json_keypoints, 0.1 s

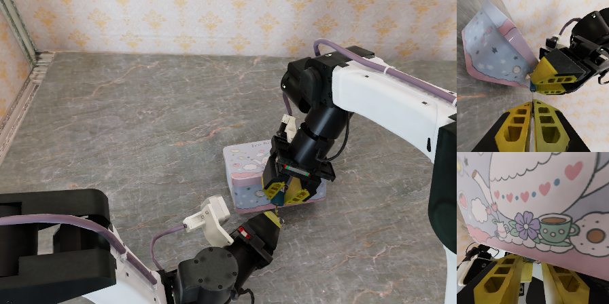R 278 -68 109, -30 37 -88, -4 -93 -37, 23. L 234 -52 100, 85 -52 -13, -10 -39 92, 1. Camera -98 -19 697, 62 6 -78, 7 -100 -2
{"right": {"points": [313.7, -112.2, 214.1, 278.4, -48.1, 116.6, 276.6, -87.8, 100.6]}, "left": {"points": [132.5, 9.6, 116.0, 233.2, -56.3, 109.9, 235.2, -48.1, 90.9]}}

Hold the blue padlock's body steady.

{"right": {"points": [313.5, -112.2, 214.2, 277.7, -58.7, 112.4, 276.8, -77.3, 104.9]}, "left": {"points": [135.3, 9.8, 116.1, 236.1, -55.7, 109.6, 238.0, -47.9, 91.3]}}
